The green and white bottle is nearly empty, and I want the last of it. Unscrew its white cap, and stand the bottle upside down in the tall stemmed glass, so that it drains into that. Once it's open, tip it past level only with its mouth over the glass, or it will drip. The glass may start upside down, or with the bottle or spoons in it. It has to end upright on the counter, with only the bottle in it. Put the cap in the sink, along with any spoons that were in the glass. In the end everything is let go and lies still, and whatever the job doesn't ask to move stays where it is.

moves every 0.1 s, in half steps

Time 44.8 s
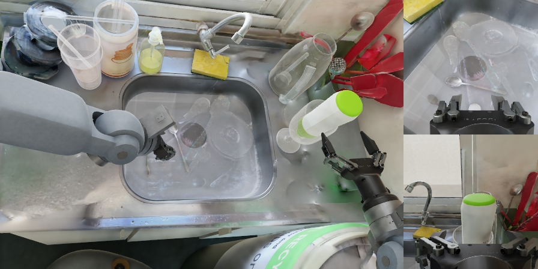C566 R628665323487530595599502513103e636643160 L540725326544586527554499416053e426617304

R504422440 L490430492
R498446468 L495460495
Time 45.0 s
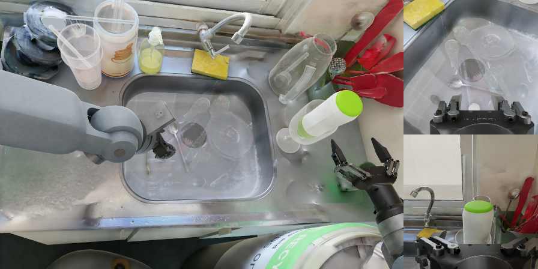C566 R628658316487530594599502513103e633644154 L539718325544586527554499416053e423613302

R498478490 L498484498
R492500501
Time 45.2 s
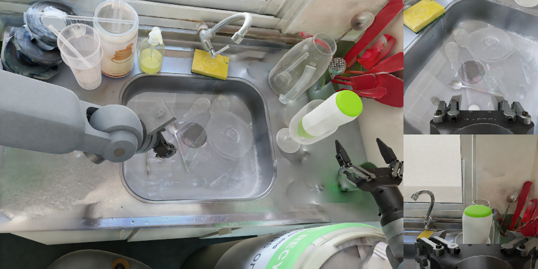C566 R629655315488529595599502513103e632644153 L539716325544585528554499416053e422613301

R494502501
R496502501
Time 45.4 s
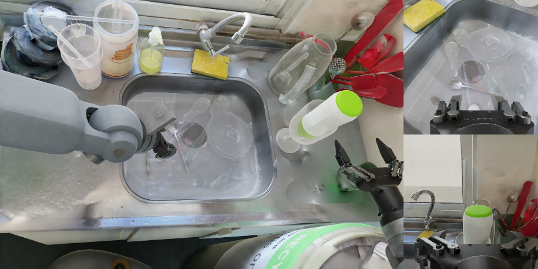C566 R629655315487529595599502513103e632644153 L539716325544585528554499416053e422613301

hold
hold
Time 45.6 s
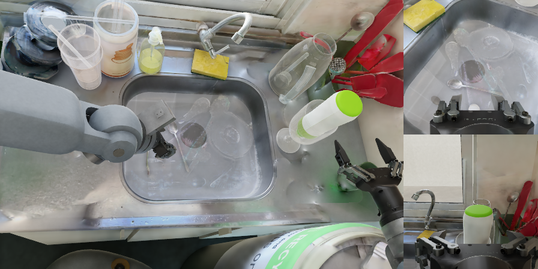C566 R628655315487529595599502513103e632644153 L539716325544585528554499416053e422613301

hold
hold
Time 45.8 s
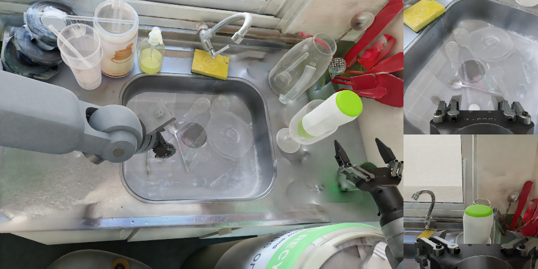C566 R628655315487529595599502513103e632644153 L538716325544585528554500416053e422613301

hold
hold
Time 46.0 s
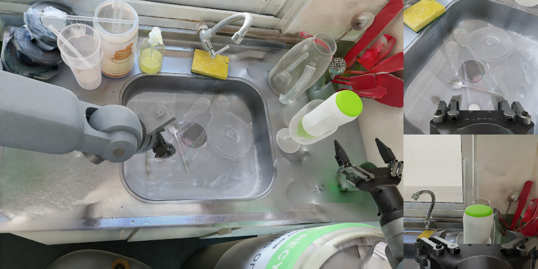C566 R628655315487529595599502513103e632644153 L538716325544585528554500416053e422613301

hold
hold
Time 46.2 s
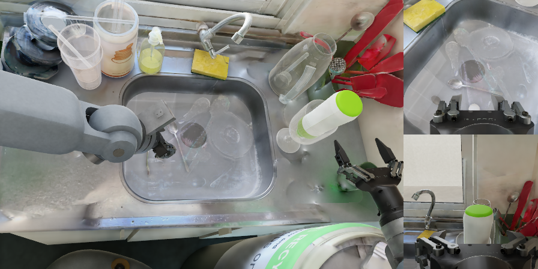C566 R628655315487529595599502513103e632644153 L538716325544585528554500416053e422613301

hold
hold
